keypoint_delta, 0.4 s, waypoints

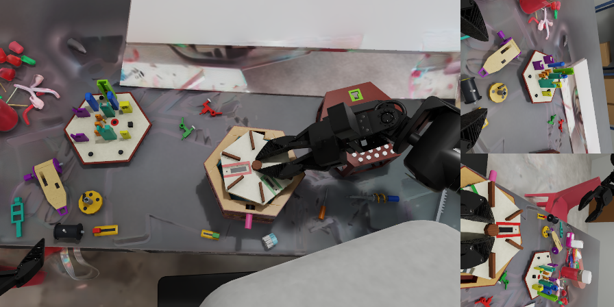R 64 754 226, -85 51 -12, -14 -1 99, 21. L -403 768 99, 26 59 77, 94 4 -35, 92. Camera 914, 0 95 31, 100 0 0

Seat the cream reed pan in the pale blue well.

R501497503497500521503501479
